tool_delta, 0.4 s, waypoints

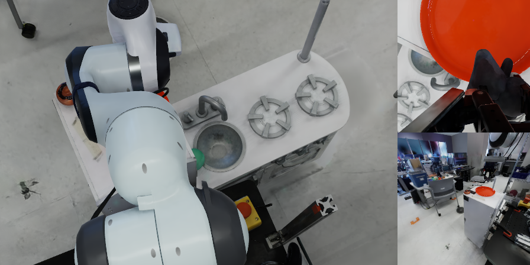R -125 1195 520, -2 100 1, -82 -2 57, 30. Camera 1308, 0 95 32, 100 0 0

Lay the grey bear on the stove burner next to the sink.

R494499504503499500470
